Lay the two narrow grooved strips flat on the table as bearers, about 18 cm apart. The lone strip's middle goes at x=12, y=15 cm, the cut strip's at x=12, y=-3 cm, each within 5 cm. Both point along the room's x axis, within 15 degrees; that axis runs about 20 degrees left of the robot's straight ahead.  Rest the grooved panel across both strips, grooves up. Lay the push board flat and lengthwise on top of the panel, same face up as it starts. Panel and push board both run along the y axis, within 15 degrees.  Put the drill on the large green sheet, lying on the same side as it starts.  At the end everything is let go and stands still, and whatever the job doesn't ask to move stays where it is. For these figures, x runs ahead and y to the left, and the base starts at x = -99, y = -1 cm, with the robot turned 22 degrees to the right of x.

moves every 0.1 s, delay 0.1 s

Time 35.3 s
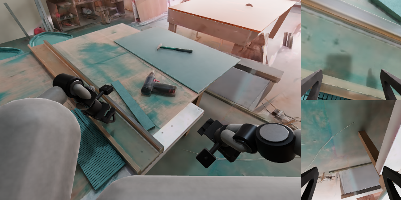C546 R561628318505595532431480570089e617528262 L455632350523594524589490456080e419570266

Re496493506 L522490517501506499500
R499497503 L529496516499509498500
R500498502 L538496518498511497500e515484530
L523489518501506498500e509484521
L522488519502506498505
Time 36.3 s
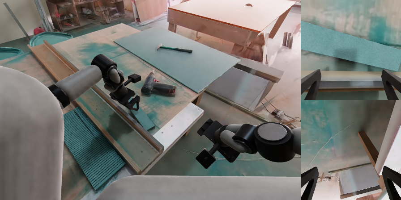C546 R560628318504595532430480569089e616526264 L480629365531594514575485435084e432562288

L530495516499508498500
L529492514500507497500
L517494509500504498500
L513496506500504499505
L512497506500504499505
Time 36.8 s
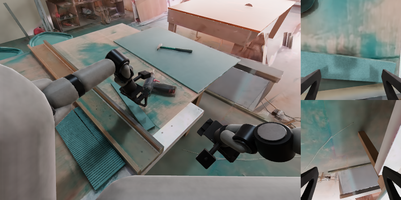C546 R560628318504594532430480569089e615525264 L489629370533594509567483428086e441558296

L514496506500504498500
Re496494504 L512495506500503499500
Re496494505 L510497505499503499500
R499497502 L511497504499503499500
R500498502 L510496504
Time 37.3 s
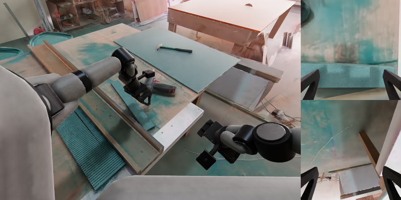C546 R560629317505595532430480569089e614524265 L494629372534594506564481425088e444556298

L510496504500502499500
L508497503
L505497501
L503497500
L502498500
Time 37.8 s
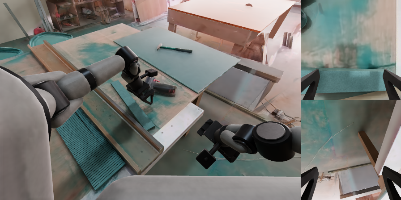C546 R560628318504595532430480569089e614524265 L496628373535594505563481424088e447556300

L502498500
L502498500
L502498500
L501498500
L501498500
hold
B500505500
B500510500
B499515501
B499518501
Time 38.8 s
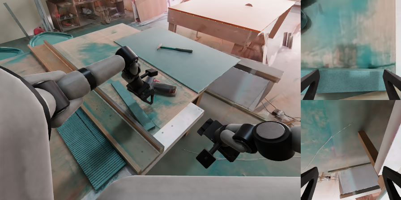C546 R560628318504595532430480569089e614523265 L496628374535593505562481424088e446556300

B498520501
B498520501
B498520501
B498520501
B499519501
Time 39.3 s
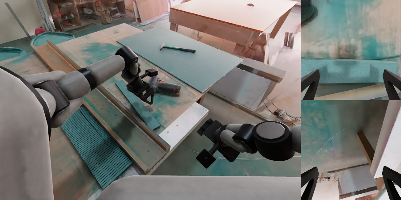C546 R560628318504595532430480569089e614523265 L496628374535593505562481424088e447556300

B499519501
B499519501
B498519502
B498519502
B498520502
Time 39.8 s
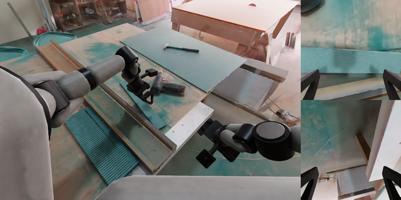C546 R560628318504595532430480569089e614523265 L496628374535593505562481424088e447556300

B498520501
B499520501
B499519501
B499519501
B498519502
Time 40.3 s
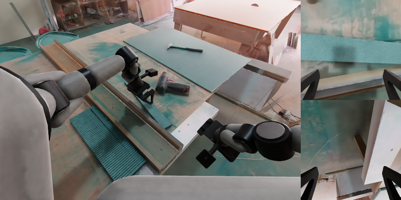C546 R560628318504595532430480569089e614523265 L496628374535593505562481424088e447556300

B498519502
B498520502
B498520501
B498520501
B499519501
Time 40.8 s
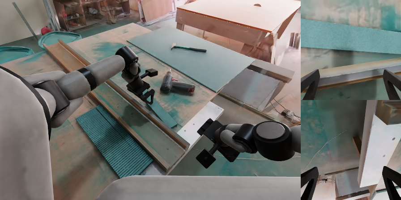C546 R560628318504595532430480569089e614523266 L496628374535593505562481424088e447556300

B499519501
B499519502
B498519502
B498519502
B498520501
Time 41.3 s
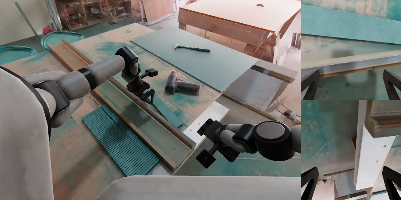C546 R560628318504595532430480569089e614523265 L496628374535593505562481424088e447556300

B498520501
B498520501
B499519501
B499519502
B499519502
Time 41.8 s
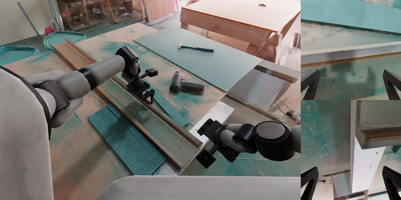C546 R560628318504595532430480569089e614523265 L496628374535593505562481424088e447556300

B498519502
B498520501
B498520501
B498520501
B498519501
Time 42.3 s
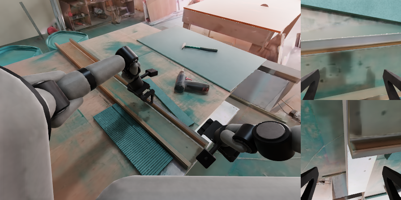C546 R560628318504595532430480569089e614523265 L496628374535593505562481424088e447556300

B499519502
B499519502
B499519502
B498520501
B498520501
